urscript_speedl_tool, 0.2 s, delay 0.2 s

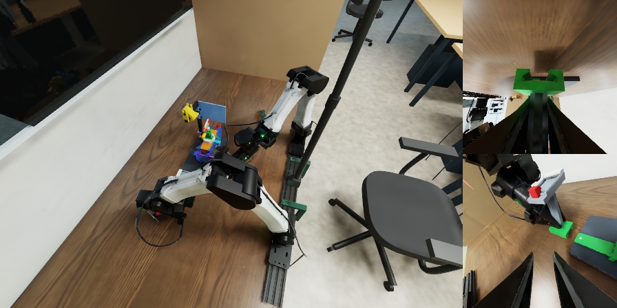R -50 658 403, -74 42 -52, -38 38 84, 29. L -170 720 383, 15 71 69, -97 -3 24, 23. Camera 782, 0 79 62, 100 0 0

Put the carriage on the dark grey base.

speedl(in_tool([0.000, 0.000, 0.000, 0.00, 0.00, 0.00]), a=5) # right
rq_move(178) # right
speedl(in_tool([-0.013, -0.002, 0.016, 0.02, 0.00, -0.02]), a=5) # left
rq_move(231) # left
